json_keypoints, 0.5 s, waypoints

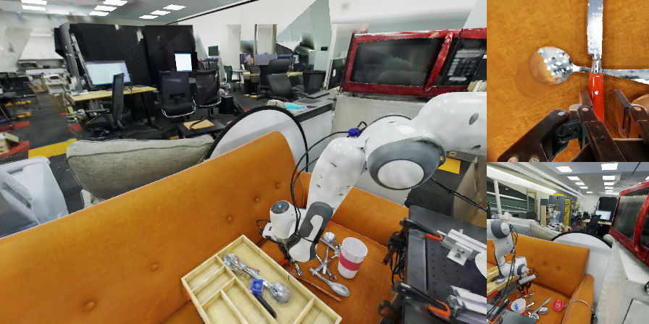R 534 28 74, -11 -15 -98, -83 56 1, 28. Camera 335 585 903, 54 -68 -49, -79 -61 -3
{"arm": {"points": [547.5, 45.7, 191.5, 554.3, 14.3, 73.5, 514.6, 41.0, 73.8]}}

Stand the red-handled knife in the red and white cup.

{"arm": {"points": [548.3, 44.9, 186.2, 556.7, 13.9, 68.1, 516.8, 40.4, 68.1]}}
